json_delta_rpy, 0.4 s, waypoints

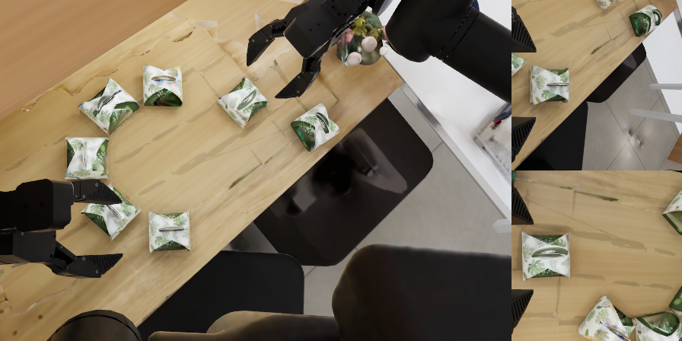R 439 12 102, -26 25 -93, 67 74 1, 70. L 151 237 158, 9 -67 -74, -99 -13 0, 70. Camera 112 215 841, 20 -25 -95, 6 -96 27

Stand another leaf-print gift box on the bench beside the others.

{"right": {"position": {"x": -16.9, "y": 14.8, "z": -49.7}, "rotation": {"roll": -0.4, "pitch": 0.3, "yaw": 1.5}, "grip": 0.65}, "left": {"position": {"x": 0.0, "y": -0.1, "z": 0.0}, "rotation": {"roll": 0.0, "pitch": -0.1, "yaw": 0.0}, "grip": 0.65}}
